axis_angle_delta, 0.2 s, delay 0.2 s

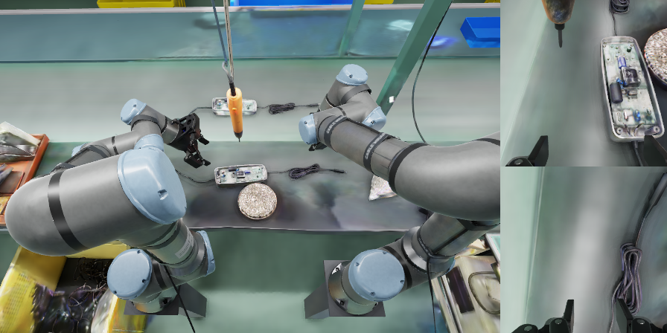R 465 -204 106, -6 24 -97, -98 -21 1, 42. L 427 159 103, 7 -57 -82, -99 -12 0, 88. Camera -139 -12 983, 50 2 -86, 1 -100 -2

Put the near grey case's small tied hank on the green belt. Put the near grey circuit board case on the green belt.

right position: -5.4 -1.0 -0.2; rotation: -0.08 -0.99 0.11 0.2; gripper: 4.2
left position: -6.0 -0.3 -0.4; rotation: 0.01 0.07 1.00 1.0
